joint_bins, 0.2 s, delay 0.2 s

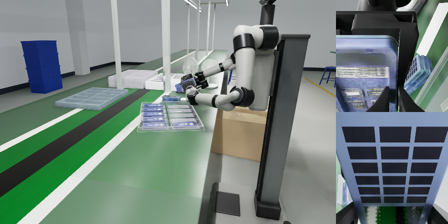R joints -8 56 -22 -92 -32 -64 -2, 412 -137 163, 27 95 -13, 42 0 91, 54. L joints 1 29 -37 -108 -49 -35 -16, 374 -114 153, 25 -96 -10, -42 -1 -91, 7. Camera 130 1278 477, 25 -91 -32, -96 -26 0

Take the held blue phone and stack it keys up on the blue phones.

128 128 128 129 128 127 128 38 128 128 128 128 128 128 127 57
